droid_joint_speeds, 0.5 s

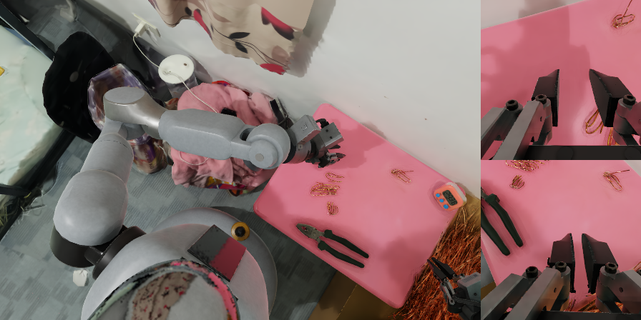R joints -138 20 101 102 42 -11 -70, 344 -407 790, 36 61 -71, 86 -51 0, 11. L joints 20 -61 34 -114 -95 36 -52, 465 -98 708, 50 -54 -68, -50 -82 29, 30. Camera 154 7 1669, 14 10 -98, 58 -81 0

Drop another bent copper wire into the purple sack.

[0.00, 0.00, 0.00, 0.00, 0.00, 0.00, 0.00, 0.88, -0.59, -0.49, 0.56, 0.68, 0.52, 0.09, 0.78, 0.69]
